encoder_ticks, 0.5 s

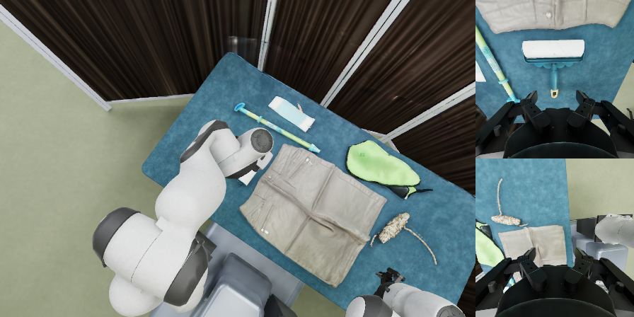R joints -1 -40 0 -154 1 113 46, 327 -249 300, -1 1 -100, -100 3 1, 85. L joints -9 0 18 -147 27 146 28, 436 344 124, -2 26 -97, -100 -4 1, 85. Camera 224 173 1219, 17 13 -98, 63 -78 0
2042,1588,2048,295,2059,3332,2567,85,1941,2049,2250,370,2356,3705,2370,85

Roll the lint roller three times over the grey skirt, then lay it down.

2042,1588,2048,295,2059,3332,2567,85,1942,2054,2250,376,2356,3710,2367,85
